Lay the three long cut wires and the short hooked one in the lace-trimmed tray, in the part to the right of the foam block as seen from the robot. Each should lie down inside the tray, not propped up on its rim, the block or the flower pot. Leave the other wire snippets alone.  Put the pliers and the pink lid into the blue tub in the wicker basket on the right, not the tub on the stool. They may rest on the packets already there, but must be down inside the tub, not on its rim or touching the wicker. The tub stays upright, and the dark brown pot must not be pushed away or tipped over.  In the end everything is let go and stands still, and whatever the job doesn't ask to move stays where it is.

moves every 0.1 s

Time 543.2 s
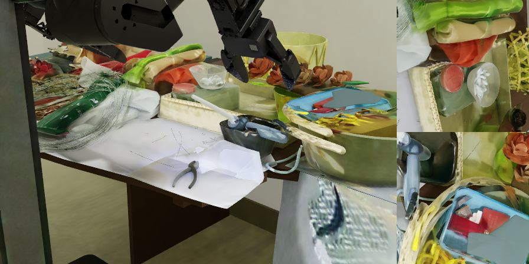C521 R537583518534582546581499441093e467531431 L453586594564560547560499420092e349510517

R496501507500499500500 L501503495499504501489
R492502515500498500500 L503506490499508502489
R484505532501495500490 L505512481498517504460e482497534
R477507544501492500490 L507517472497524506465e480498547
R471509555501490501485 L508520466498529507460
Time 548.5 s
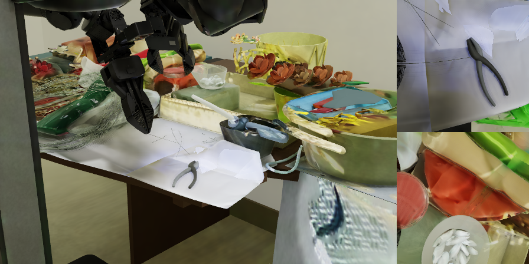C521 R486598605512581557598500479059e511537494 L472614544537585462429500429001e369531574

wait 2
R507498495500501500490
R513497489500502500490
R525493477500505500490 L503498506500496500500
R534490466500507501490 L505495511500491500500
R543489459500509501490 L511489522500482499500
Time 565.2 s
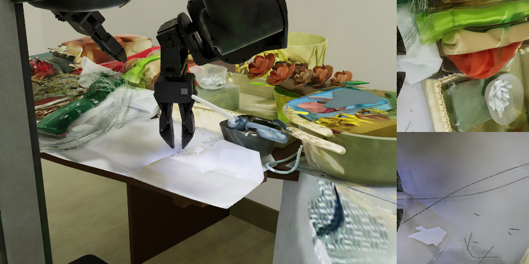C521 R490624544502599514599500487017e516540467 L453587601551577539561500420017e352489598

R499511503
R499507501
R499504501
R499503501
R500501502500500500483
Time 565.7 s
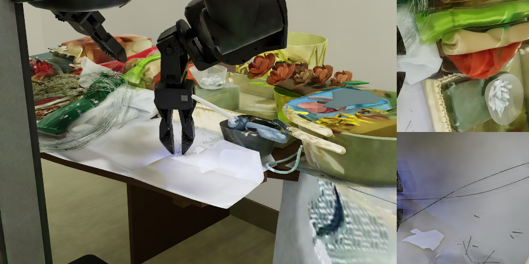C521 R490627544502599514599500487014e516540468 L453587601551577539561500420017e352489598

R499500501500500500483e504499503
R500500501500500500490
hold
hold
hold
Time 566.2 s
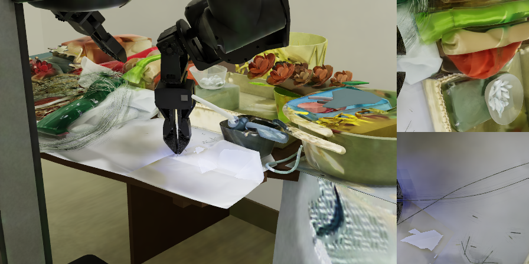C521 R490627544502599514599500487001e517539469 L453587601551577539561500420017e352489598

R500495500
R500490501
R503478507
R505469511
R506471515
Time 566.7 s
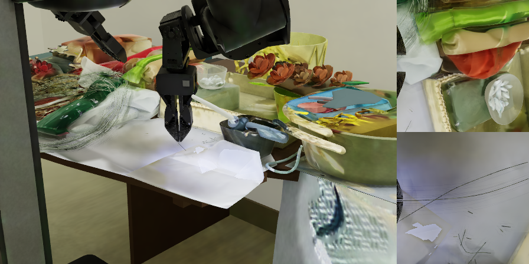C521 R491618546502599513599500487001e518539470 L453587601551577539561500420017e352489598

R506478514
R503488507e511495506
R501495504e510495503
hold
hold
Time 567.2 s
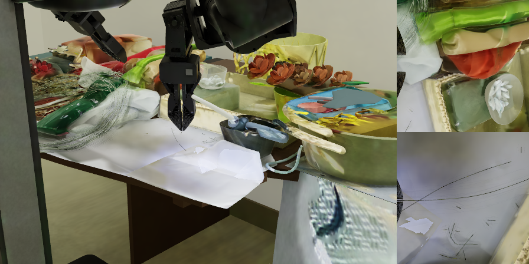C521 R492614549502599513599500487001e520538472 L453587601551577539561500420017e352489598

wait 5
R501493504501503500500
R501487509503505500500
R507481520507510499500
R512477528510515498500
R525483538514519495500
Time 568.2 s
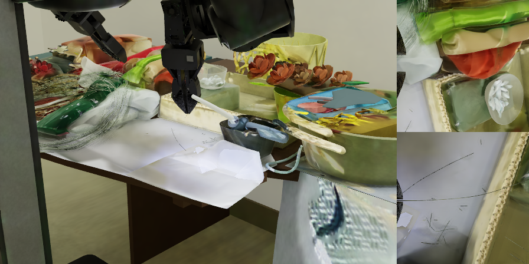C521 R495607556506597522596500473001e519538471 L453587601551577539561500420017e352489598

R532491543517520494500e493503493
R536498544513520495500e491503507
R538502545508520496500
R536506547499519501500
R534508547492517506500
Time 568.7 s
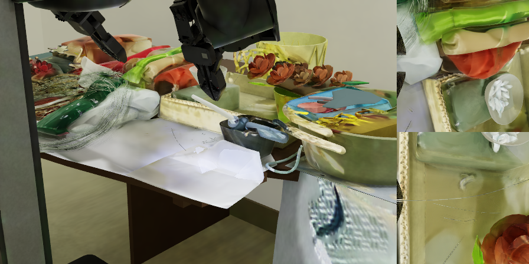C521 R512606579523592533581501441001e514540478 L453587601551577539561500420017e352489598

R529514541491513507500
R523523530492509506500
R513532515495505503500e509484532
R509533507e508488518
R505529499
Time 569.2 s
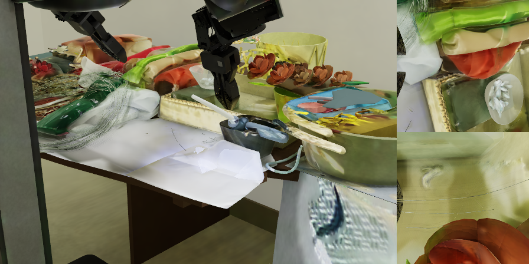C521 R521618594518596521572502430001e516532501 L453587601551577539561500420017e352489598

R504522498
R501512501
R500507500
R500503500499500500517e508495503
R500501500500500500517e510494502
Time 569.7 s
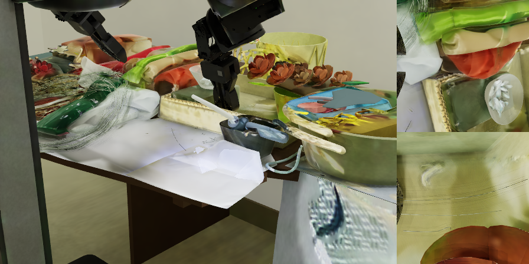C521 R521624594518596520571501430003e516531503 L453587601551577539561500420017e352489598

R504500498499499499514
R502501498499499500505
hold
hold
hold
hold
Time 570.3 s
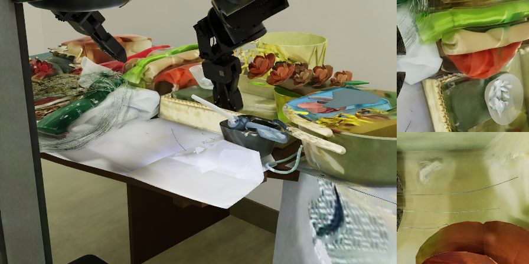C521 R522624593519596520572500431017e518530503 L453587601551577539561500420017e352489598

hold
hold
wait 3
R499493499
R498487499
R495473498
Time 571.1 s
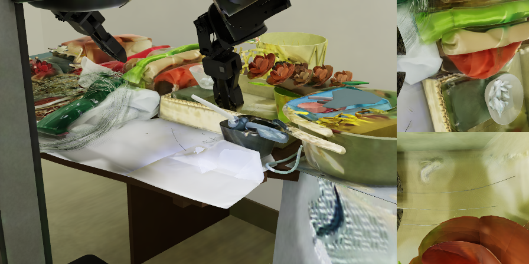C521 R522622593519596519572500431017e519530503 L453587601551577539561500420017e352489598

R492463495501499500500
R484461489503493499500
R476465482503487499500e517502473
R465477471503480499500e519502467
R459484465504473497500
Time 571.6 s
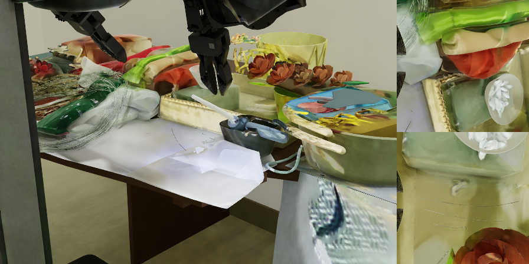C521 R511604583516595527585500448017e526531490 L453587601551577539561500420017e352489598

R452492462504471498500
R451495463504470498500
R460503465500471500500
R469510466496471501500
R491516464493472499500
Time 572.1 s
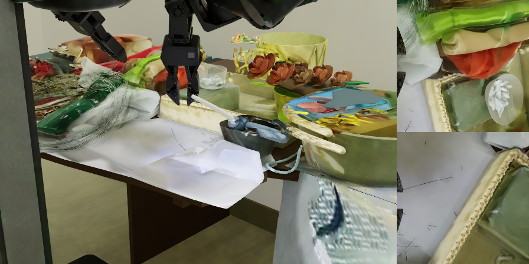C521 R492605566501595532600501493017e532530480 L453587601551577539561500420017e352489598

R502519459490472498500e515488502
R511518458490475497500e516487503
R511515461491478497500
R511510471493484497500
R506506481496489498500
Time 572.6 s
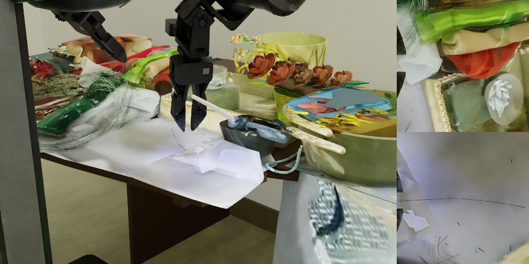C521 R495614545494599514593501536017e540524481 L453587601551577539561500420017e352489598

R503503492499495499500e508491504
R500501497e506494504
hold
hold
hold
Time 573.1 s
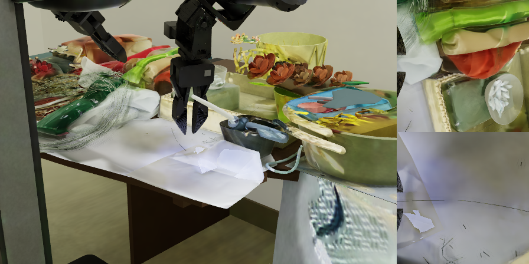C521 R496615544494599513592500538017e541522482 L453587601551577539561500420017e352489598

hold
R499504503
R498510505
R497518508500499499500
R496524509
R496522507e494501514
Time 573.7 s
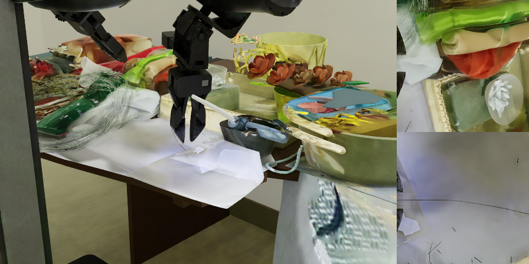C521 R494622547495599513592500539017e539523485 L453587601551577539561500420017e352489598

R498519504e496500511
R501513502
R500508501
R500505501
R500503500
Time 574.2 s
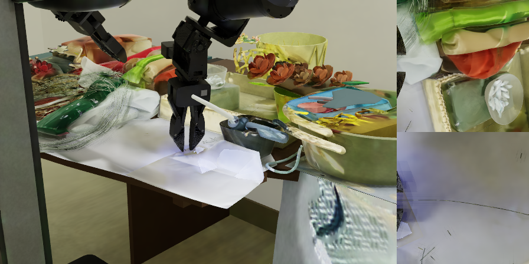C521 R494627548495599513592500539017e538523487 L453587601551577539561500420017e352489598

R500502500500500500483
R500501500500500500483
R500501500500500500490
hold
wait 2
R500496500
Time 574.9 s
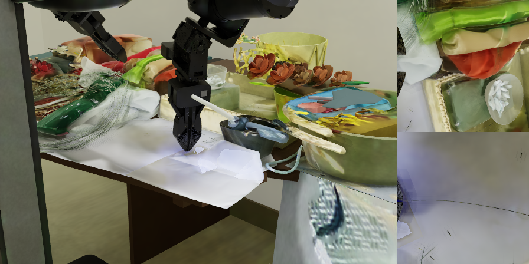C521 R494627548495599513592499539001e538523488 L453587601551577539561500420017e352489598

R500491501
R502478506
R505467512
R507469516
R506477514
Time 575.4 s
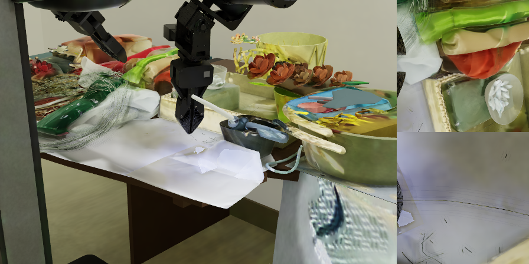C521 R496616551495599512592500539001e540521489 L453587601551577539561500420017e352489598

R503488508
R500494505e503494506
R499498501e503495504
hold
hold
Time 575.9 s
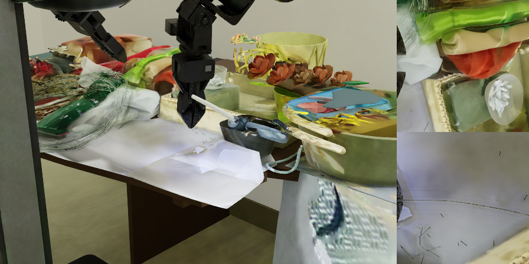C521 R496614553495599513592500539001e541519490 L453587601551577539561500420017e352489598

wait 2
R497492503501504500500
R494484505502508500500
R488472510505516502500
R485462514507522503500
R495467522510525503500
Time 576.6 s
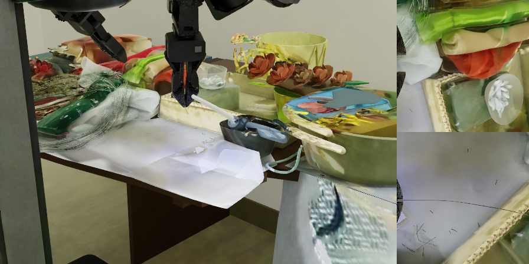C521 R493602559499597523599498514001e540522485 L453587601551577539561500420017e352489598

R506475530513527502500
R522489536514527500500
R530499541515525499500
R536506541511526498500
R536511538506527499500
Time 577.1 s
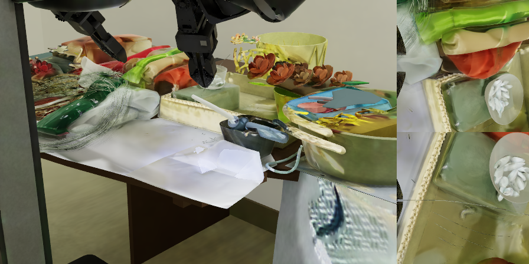C521 R505597577514590542595499470001e536527479 L453587601551577539561500420017e352489598

R534515537499527502500
R535520533493527504500e473508541
R530525529493522505500e476503540
R523530523494517505500
R514537511496510503500
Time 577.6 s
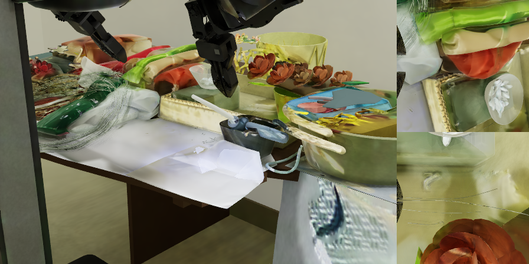C521 R521610594523594527575500433001e524530496 L453587601551577539561500420017e352489598

R507538506499504501500
R503533499
R501524499
R500514500
R500508500
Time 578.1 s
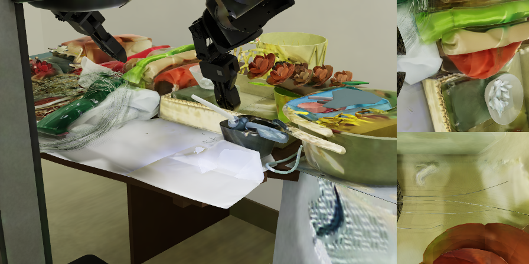C521 R522622594523594525573500432001e521530500 L453587601551577539561500420017e352489598

R500503500499500500517e504495504
R500501500499500500517e506495504
R503500500500500499514
R502501499500500499505
hold
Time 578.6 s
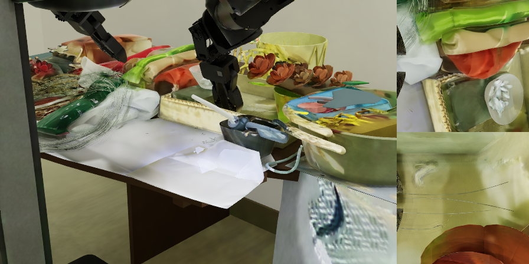C521 R523623595524594525573500432017e522529501 L453587601551577539561500420017e352489598

hold
hold
R499492499
R499484499
R496468498
R494456496
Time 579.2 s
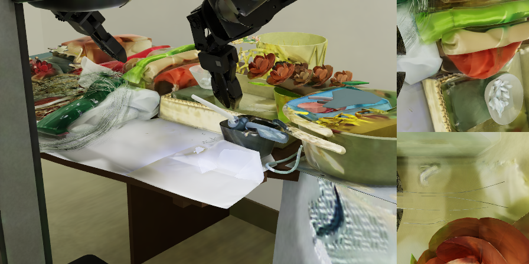C521 R522616593524594524573498432017e524529499 L453587601551577539561500420017e352489598

R490451494501500501515
R488452490501500501515
R489466490501500500520
R491479493501499500513
R494491496501500501508e507497496
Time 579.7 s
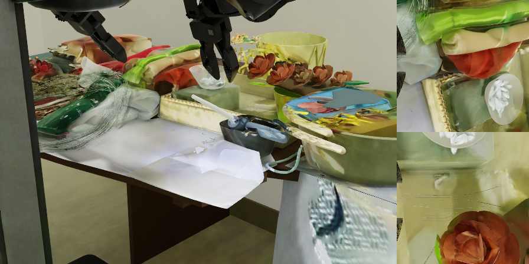C521 R517597589524594524573500431038e527530493 L453587601551577539561500420017e352489598

R498497499e507496499
hold
hold
hold
hold
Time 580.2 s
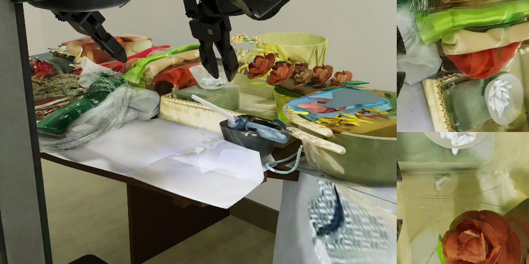C521 R517597588524594525573500431040e529529493 L453587601551577539561500420017e352489598

hold
hold
hold
hold
hold
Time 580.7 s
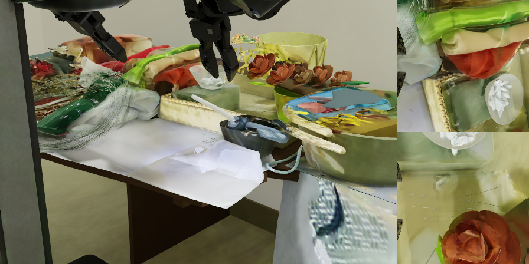C521 R517596588524594525573500431040e529529493 L453587601551577539561500420017e352489598

hold
hold
hold
hold
hold
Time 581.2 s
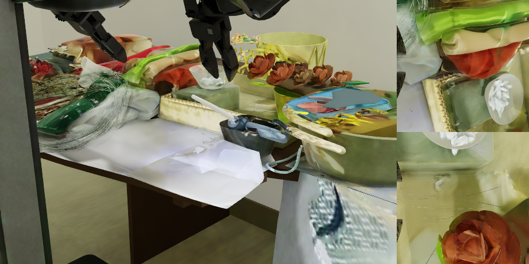C521 R517596588524594525573500431040e529529493 L453587601551577539561500420017e352489598

done
